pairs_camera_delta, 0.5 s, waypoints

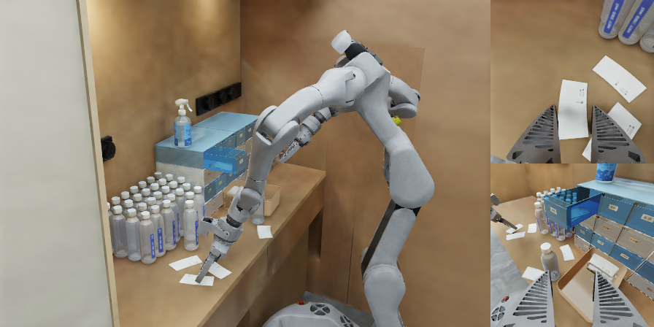R 148 -27 2202, -71 70 -3, -35 -32 88, 77. L -154 388 1744, -47 80 37, 15 -34 93, 64. Camera 991, 0 -94 -34

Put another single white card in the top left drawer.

R: position x=+0 y=+0 z=+0 rotation rx=+0.0 ry=-0.1 rz=+0.0 grip=-1 | L: position x=+14 y=+13 z=+2 rotation rx=-0.1 ry=+0.4 rz=-0.2 grip=-5
